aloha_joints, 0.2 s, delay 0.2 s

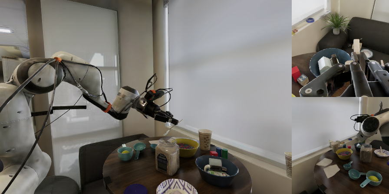R joints -16 -4 37 -118 -72 103 -67, 595 -8 256, 43 -84 -34, -89 -45 0, 11. Camera 171 -552 425, 44 89 -7, 90 -44 -2
[-0.275, -0.068, 0.654, -2.065, -1.259, 1.802, -1.177, 0.12]

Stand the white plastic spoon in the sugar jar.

[-0.277, -0.052, 0.654, -2.047, -1.258, 1.797, -1.185, 0.00]
